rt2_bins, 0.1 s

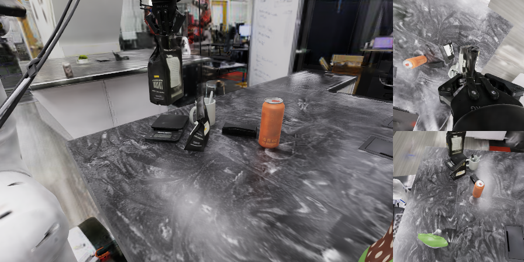R 514 196 321, -2 0 -100, -30 95 0, 11. Camera 21 -360 377, 66 60 -45, 66 -75 -3

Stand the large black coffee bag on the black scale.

0 131 134 118 128 128 128 255
